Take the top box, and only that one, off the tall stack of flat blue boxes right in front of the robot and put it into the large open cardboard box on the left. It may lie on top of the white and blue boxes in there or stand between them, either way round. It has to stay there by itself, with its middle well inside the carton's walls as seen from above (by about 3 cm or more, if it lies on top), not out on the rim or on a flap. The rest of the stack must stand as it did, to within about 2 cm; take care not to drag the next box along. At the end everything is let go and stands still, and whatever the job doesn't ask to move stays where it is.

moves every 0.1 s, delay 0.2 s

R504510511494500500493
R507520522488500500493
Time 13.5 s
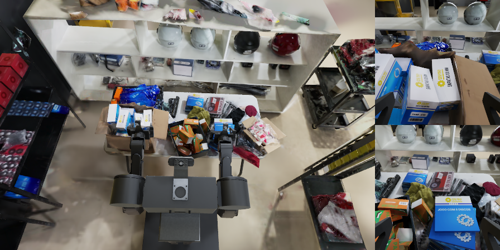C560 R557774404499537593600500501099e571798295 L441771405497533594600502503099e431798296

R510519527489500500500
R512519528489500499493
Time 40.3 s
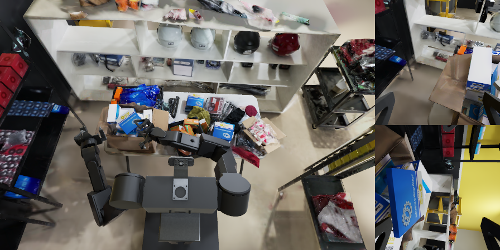C560 R437759394413518546485402510100e555760368 L373761387468533589594500534099e403785279

R507506504
R503503501
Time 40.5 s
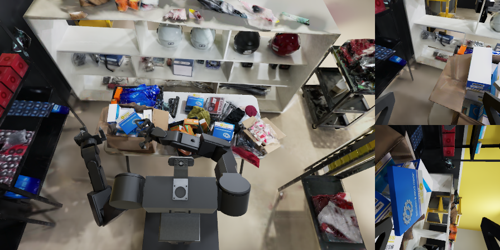C560 R438761395414518547485402510100e556760368 L373761387468533589594500534099e403785279

hold
hold
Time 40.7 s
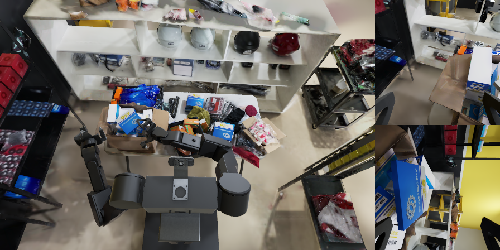C560 R439761395414519548484402510100e557760368 L373761387468533589594500534099e403785279

hold
hold
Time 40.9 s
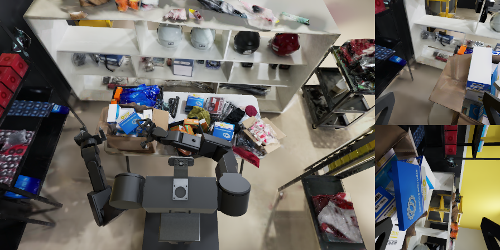C560 R439761395414519548484402511100e557760368 L373761387468533589594500534099e403785279

hold
hold
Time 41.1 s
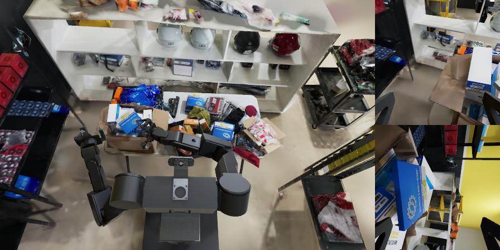C560 R439761395414519548484402511100e557760368 L373761387468533589594500534099e403785279

hold
hold
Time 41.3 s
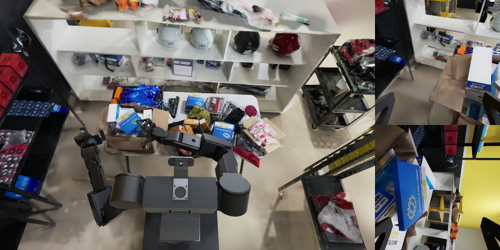C560 R439761395414519547484402510100e557760368 L373761387468533589594500534099e403785279

hold
hold
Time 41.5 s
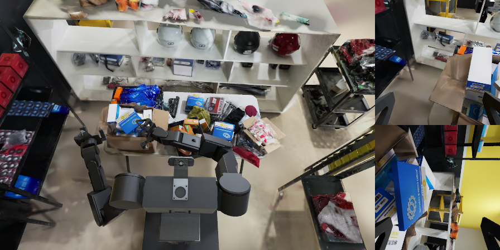C560 R439761395414519547484402510100e557760368 L373761387468533589594500534099e403785279

hold
hold
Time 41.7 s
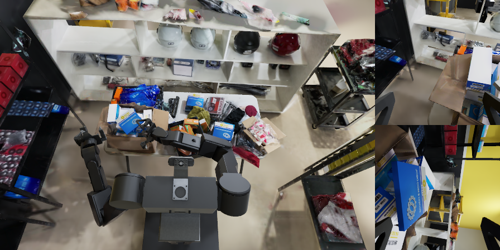C560 R439761395414519547484402510100e557760368 L373761387468533589594500534099e403785279

hold
hold
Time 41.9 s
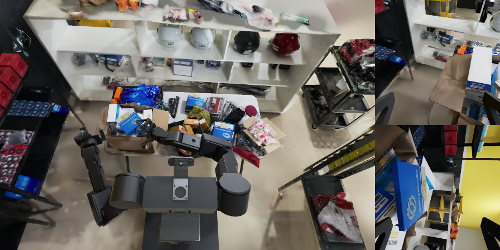C560 R439761395414519547484402510100e557760368 L373761387468533589594500534099e403785279

done
